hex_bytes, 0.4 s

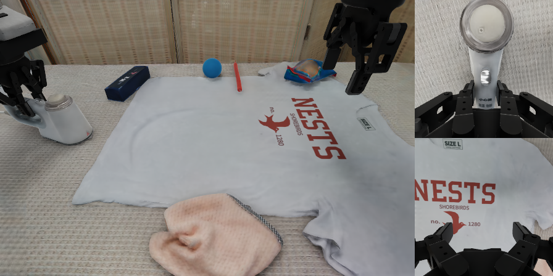R 219 180 344, 0 100 -2, 1 -2 -100, 85. L -406 271 423, -2 100 0, -26 0 -97, 29. Camera 346, -2 67 74, 100 3 0

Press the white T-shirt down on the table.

8008008008008008000007FF7FF80280D7F880049E
